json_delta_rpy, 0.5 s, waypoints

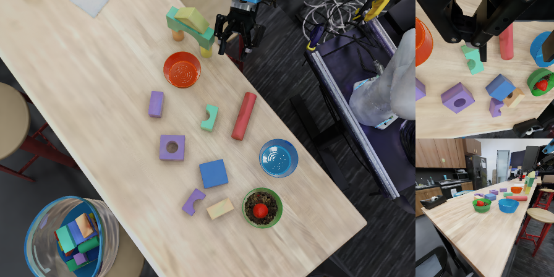R 407 -279 216, 61 64 -47, -52 77 38, 66. Camera 668 71 1243, -9 -17 -98, -88 47 0

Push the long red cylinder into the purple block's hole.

{"arm": {"position": {"x": -6.4, "y": 112.0, "z": -149.0}, "rotation": {"roll": -23.6, "pitch": -4.1, "yaw": 12.2}, "grip": 0.76}}
